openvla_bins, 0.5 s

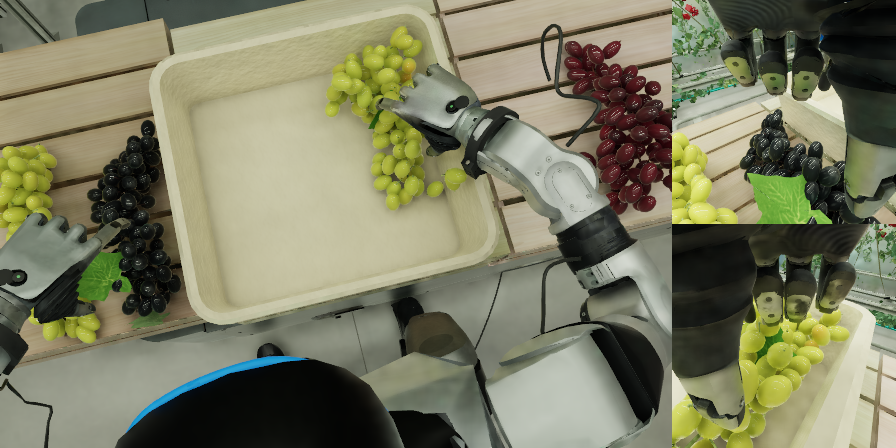R 96 -118 683, -2 10 100, 74 67 -5, 69, tips -14 -65 137, -15 -155 135, 3 -89 86, 15 -87 85, 32 -94 83. L -252 47 589, 14 18 97, 35 -93 12, 81, tips -8 56 136, -10 158 131, 9 87 86, 22 90 85, 38 96 78. Camera 1022, 0 -21 -98

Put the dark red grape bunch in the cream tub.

145 132 72 128 128 128 199 128 128 128 128 128 128 128 128 128 128 128 128 128 128 128 128 128 128 128 128 128 218 128 128 128 128 128 128 128 128 128 128 128 128 128 128 128
